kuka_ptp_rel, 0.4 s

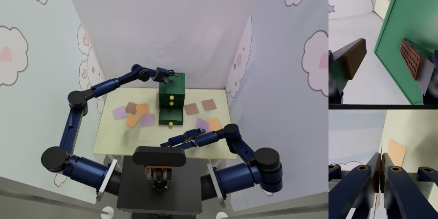R joints 154 -100 81 37 -132 71, 355 -250 139, 48 -74 -47, -18 44 -88, 1. L joints -6 75 -51 -118 33 108, 680 -49 286, 38 -66 -64, -31 56 -76, 46. Camera -187 -29 1282, 52 3 -85, 4 -100 -1

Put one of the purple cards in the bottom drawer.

R: PTP_REL {A1 3.21, A2 3.21, A3 5.45, A4 -13.86, A5 0.14, A6 -14.87}
R: GRIP(0.3)
L: GRIP(45.3)
